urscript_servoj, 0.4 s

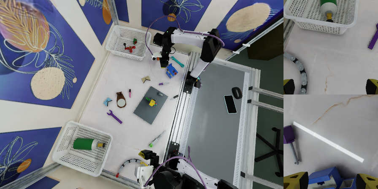R joints -17 98 75 -76 -20 -39, 273 -332 100, -5 37 -93, 33 -87 -36, 44. L joints -2 44 60 -54 -10 -10, 239 322 269, 77 15 -62, 21 -98 2, 70. Camera 293 115 847, 8 -22 -97, -95 -31 -1
servoj([-0.3045, 1.7072, 1.3049, -1.3211, -0.3515, -0.6822]) # right
rq_move(135) # right
servoj([-0.0389, 0.7704, 1.0404, -0.9463, -0.1775, -0.1710]) # left
rq_move(64) # left

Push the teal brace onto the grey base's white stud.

servoj([-0.4364, 1.7528, 1.3268, -1.4242, -0.1601, -0.5214]) # right
rq_move(136) # right
servoj([0.1606, 0.8358, 1.1729, -1.0163, 0.0090, 0.0102]) # left
rq_move(63) # left
